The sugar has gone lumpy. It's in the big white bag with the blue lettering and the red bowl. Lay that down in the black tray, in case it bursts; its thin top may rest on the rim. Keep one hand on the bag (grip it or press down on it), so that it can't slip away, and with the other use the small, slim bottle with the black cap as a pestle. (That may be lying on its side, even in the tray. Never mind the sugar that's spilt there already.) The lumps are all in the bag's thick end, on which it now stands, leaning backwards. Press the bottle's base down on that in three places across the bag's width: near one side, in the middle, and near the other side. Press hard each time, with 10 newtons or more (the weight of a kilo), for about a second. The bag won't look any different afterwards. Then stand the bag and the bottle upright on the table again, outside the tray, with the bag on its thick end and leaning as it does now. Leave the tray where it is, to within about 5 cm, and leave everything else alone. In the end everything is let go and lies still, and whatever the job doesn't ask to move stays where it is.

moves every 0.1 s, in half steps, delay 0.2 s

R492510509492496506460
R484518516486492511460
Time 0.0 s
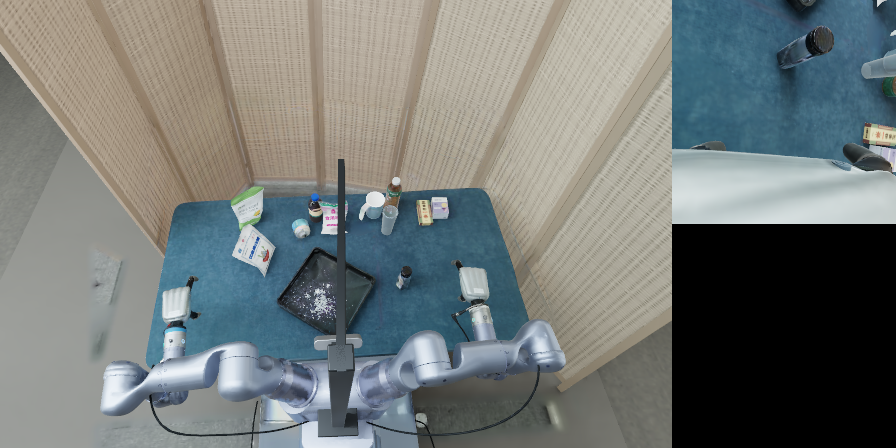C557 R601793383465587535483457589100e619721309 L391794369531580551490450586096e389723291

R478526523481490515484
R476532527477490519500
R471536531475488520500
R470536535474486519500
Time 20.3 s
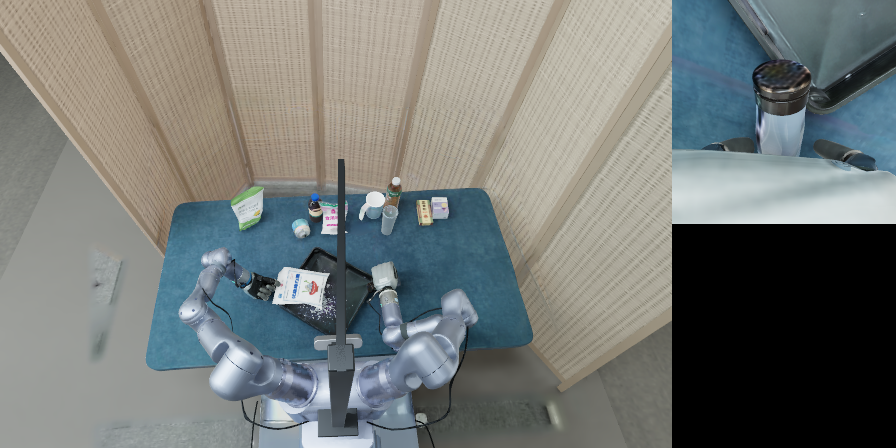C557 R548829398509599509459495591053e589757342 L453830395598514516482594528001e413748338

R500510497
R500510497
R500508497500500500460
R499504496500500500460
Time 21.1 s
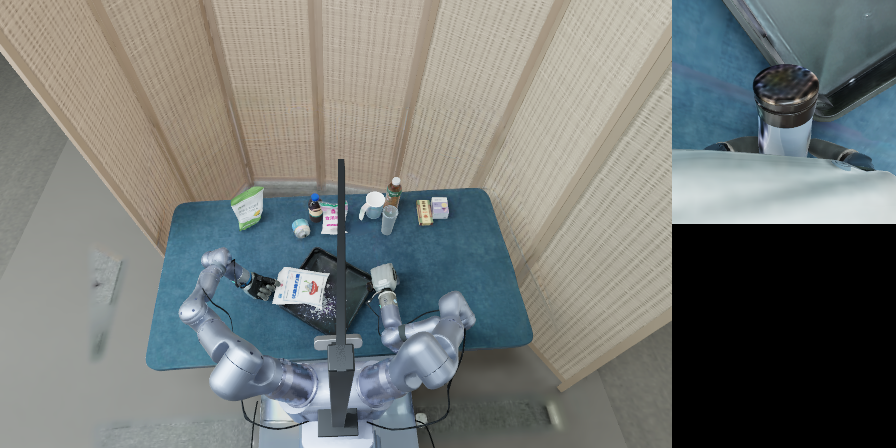C557 R548831398510599509460495591039e588758342 L453830395598514516482594528001e413748338

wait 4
R499494498
R499488498
R497466503496498508490
R495446509491500515490
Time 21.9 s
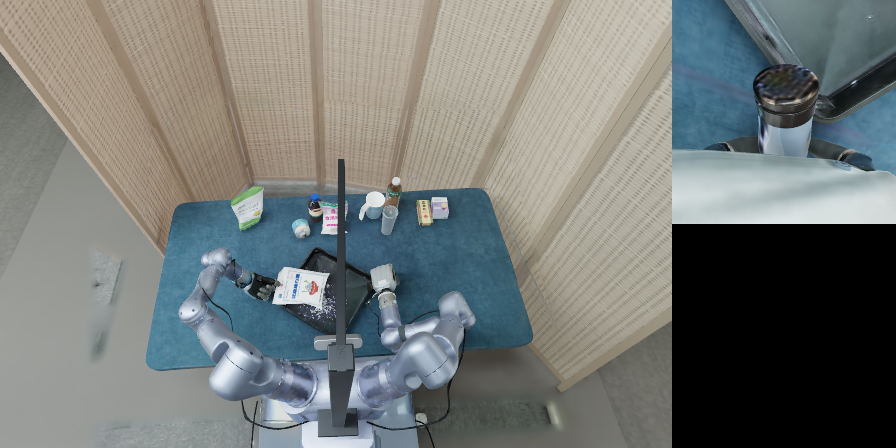C557 R548831397510599509459496591039e589758342 L453830395598514516482594528001e413748338

R479434515489500522490
R462434513487498529490
R445440514484496531490
R436446514484496531490
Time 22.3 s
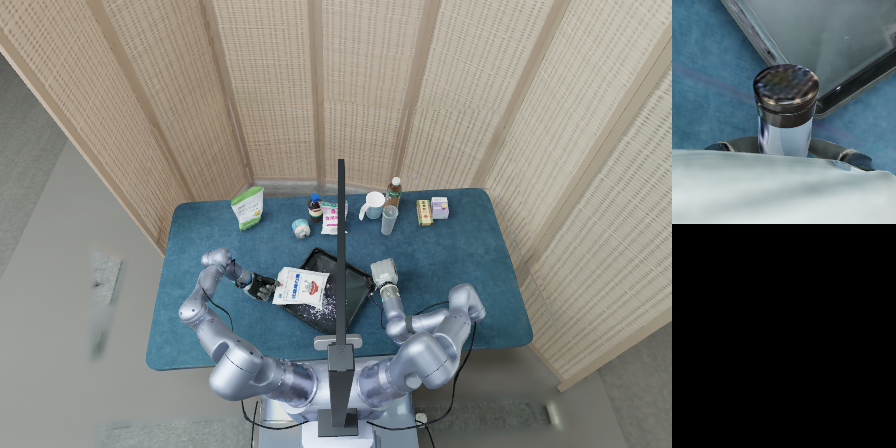C557 R544822397497600501459498591039e594749344 L453830395598514516482594528001e413748338

R429456512486496530490
R431464510486496527490
R447472508491496520490
R445474506491496520490
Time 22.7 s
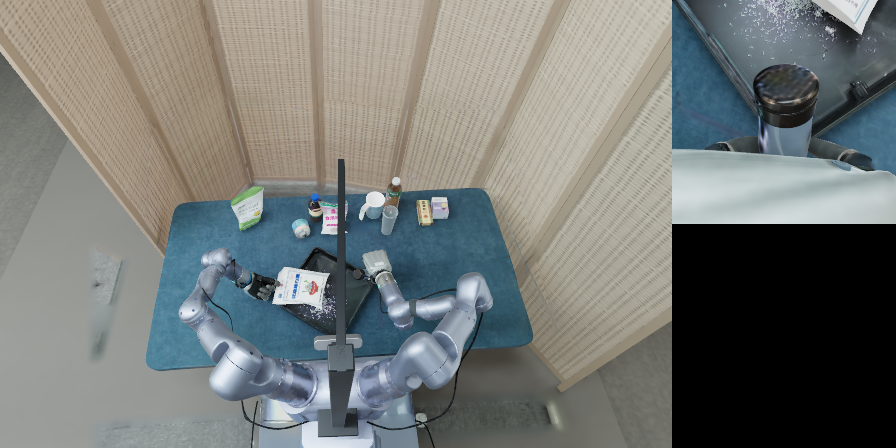C557 R533814399478597490458499591039e596740348 L453830395598514516482594528001e413748338

R437478505488496523490
R442478509491494520490
R442480509491494520490
R435480509489496525490
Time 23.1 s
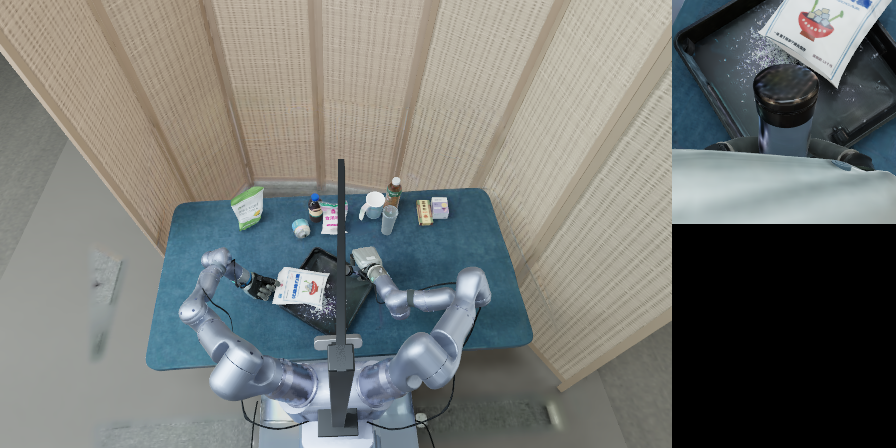C557 R520810399461590480455501589039e594736350 L453830395598514516482594528001e413748338

R441482507491496520490
R440484505489494522490
R433484506486492524490
R444486507491494520490
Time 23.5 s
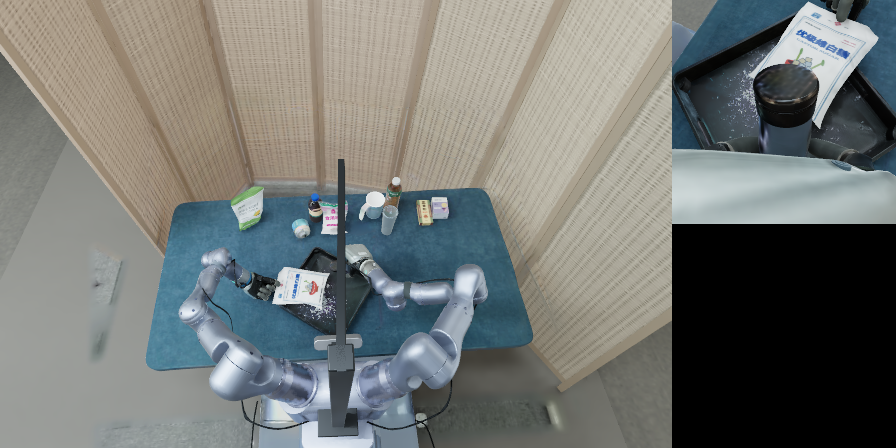C557 R508807400449581471452501588039e592736352 L453830395598514516482594528000e413748338

R451488507491494518490
R454490507490494519490
R457486507491494518490
R470490504495496512490
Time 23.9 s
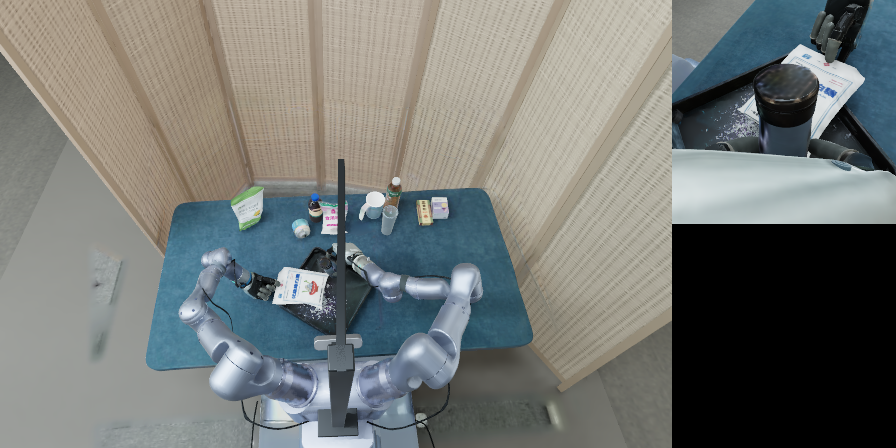C557 R498806401440570462448502586039e590737353 L453830395598514516482594528000e413748338

R475492505495496512490
R477492506495496512490
R479492507496498511490
R482494507496498508490
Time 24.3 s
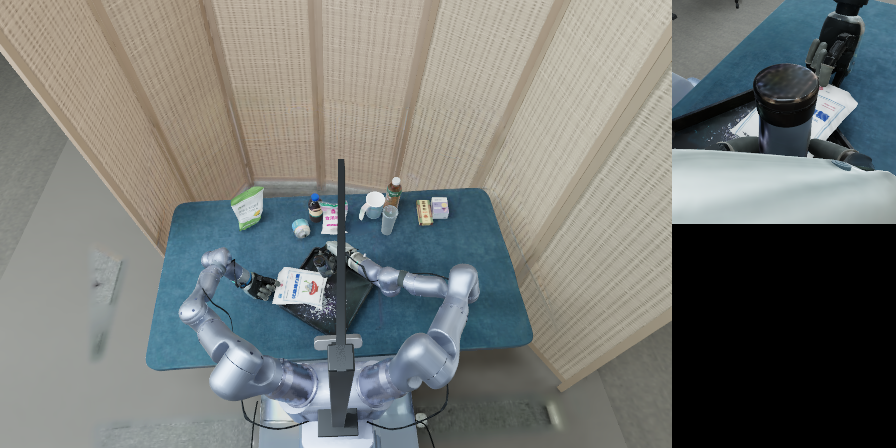C557 R492805401435562456446502584039e588739353 L453830395598514516482594528000e413748338

R487494506496498508490
R486496509495496512490
R485498507491494515490
R492500506493496511490
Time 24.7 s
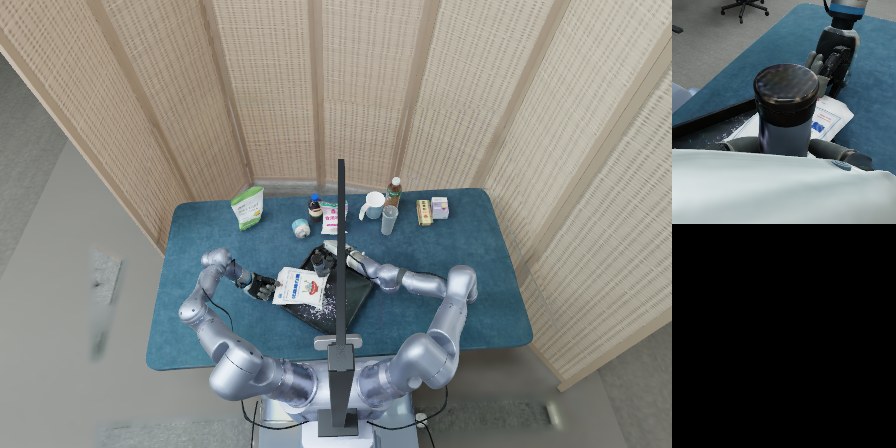C557 R489805402432557454445501583039e588740353 L453830395598514516482594528000e413748338

R494496502
R497496503
R498494504
R499494506
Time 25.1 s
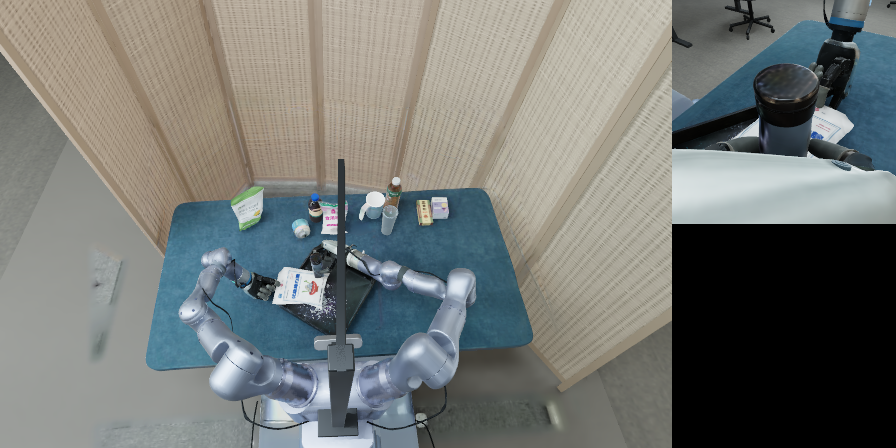C557 R487806402430550449442502581039e587743352 L453830395598514516482594528000e413748338

R499494506
R500496503
hold
hold
hold
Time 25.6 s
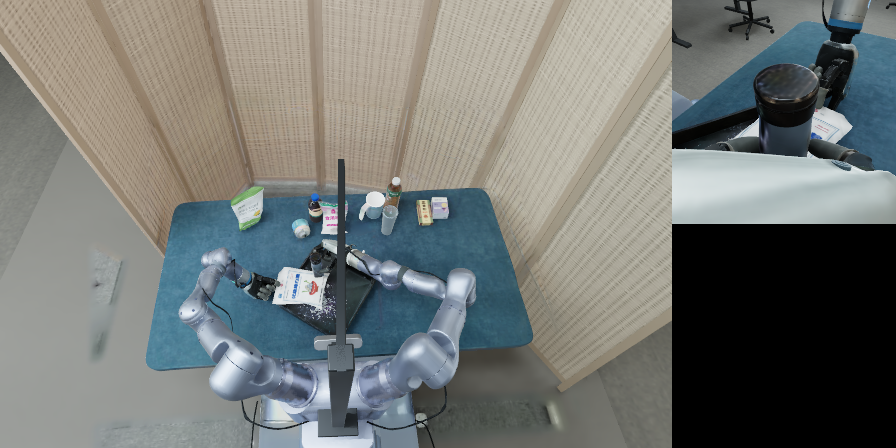C557 R487805402430550449442501581039e587744352 L453830395598514516482594528000e413748338

R501520502
R501534502
R500540497
R496522495
R497518497
R499518498
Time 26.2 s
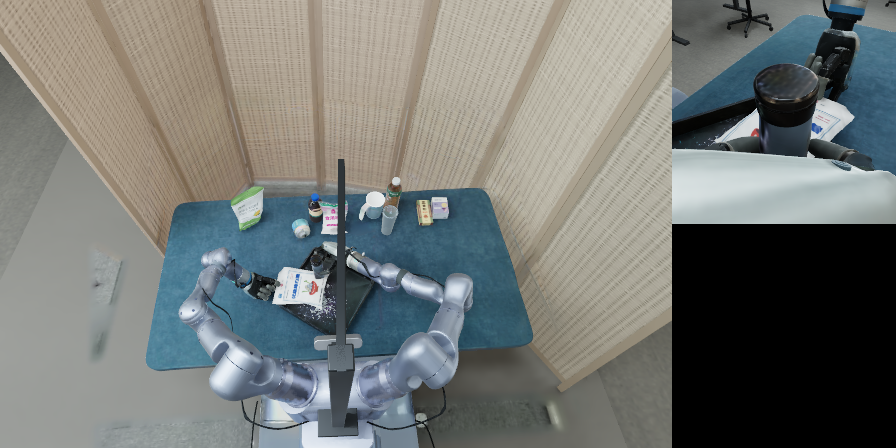C557 R487810403430550450442501582039e586748351 L453830395598514516482594528000e413748338

R500516497
R503516495
R506518495
R509522495
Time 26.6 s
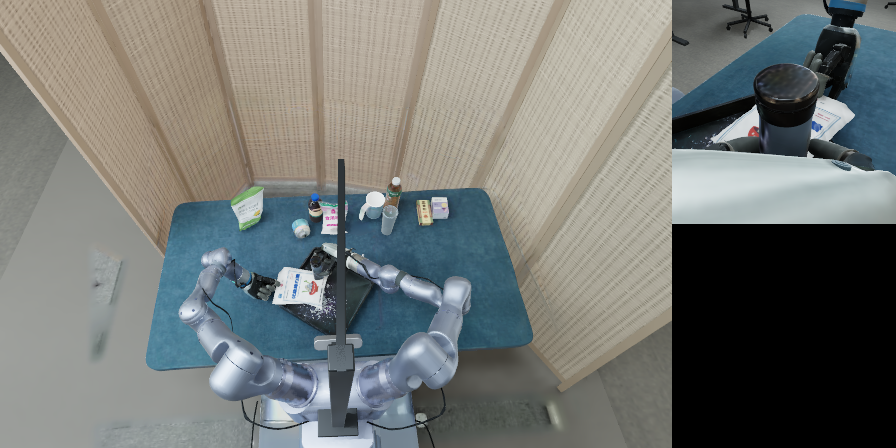C557 R487812403429549450442500582039e586751349 L453830395598514516482594528000e413748338

R511526494
R512530493
R511530491
R511528491
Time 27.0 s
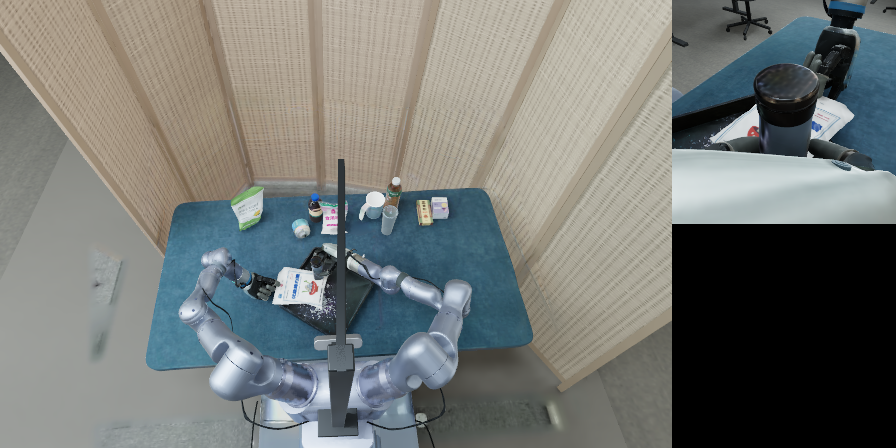C557 R487813403428548450442499582039e586753348 L453830395598514516482594528000e413748338

R511528491501500494490
R511528491501500494490
R511526491499500493490
R511526491499498493490
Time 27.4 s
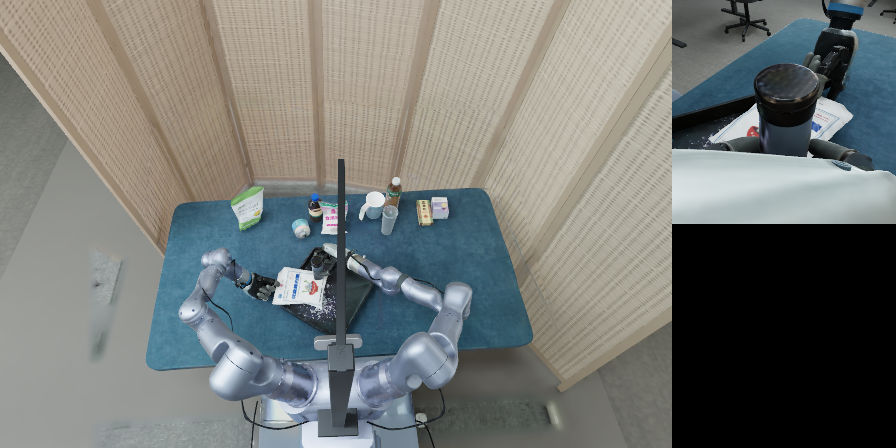C557 R487813403427547450443498582039e586754347 L452830395598514516482594528000e412748337

R511528491499498493490
R511528491499498493490
R511526491499498493490
R511526491499498493490
